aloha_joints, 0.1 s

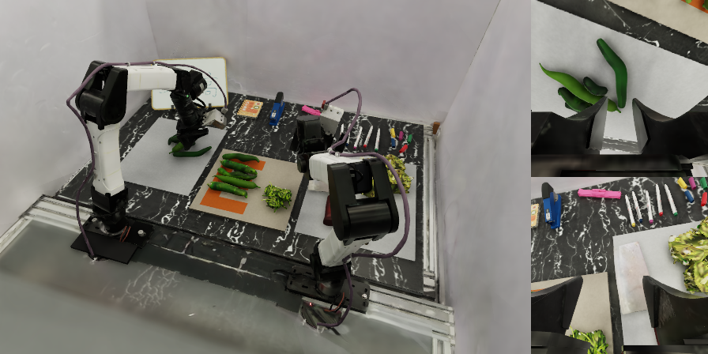R joints 28 73 36 11 28 21, 360 -195 142, 93 -5 -37, -11 -98 -14, 88. L joints -12 109 82 -58 8 58, 348 234 62, 7 -16 -98, -94 -35 -1, 34. Camera -427 -285 829, 66 21 -72, 30 -95 -1
[-0.212, 1.896, 1.424, -1.015, 0.142, 1.005, 0.39, 0.480, 1.275, 0.635, 0.189, 0.485, 0.375, 1.00]

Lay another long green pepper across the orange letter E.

[-0.203, 1.893, 1.405, -0.996, 0.174, 1.019, 0.39, 0.480, 1.275, 0.635, 0.189, 0.485, 0.375, 1.00]
